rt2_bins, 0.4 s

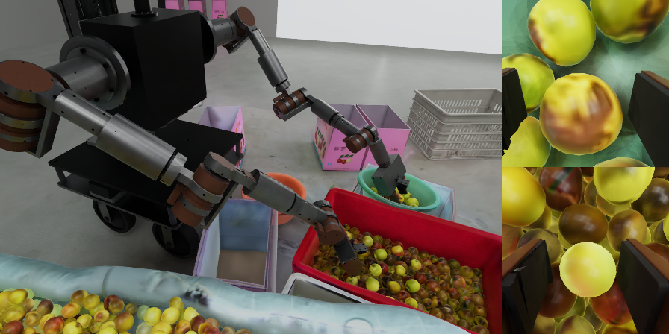R 770 -48 185, 40 30 -87, 54 -84 -4, 40. L 867 306 218, 54 4 -84, -26 -94 -21, 55. Base. Camera 741 -725 952, -35 75 -56, 90 43 0

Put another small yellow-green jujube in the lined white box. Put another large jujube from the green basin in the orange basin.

0 127 129 128 129 130 127 176 128 128 128 128 128 128 123 128 128 128
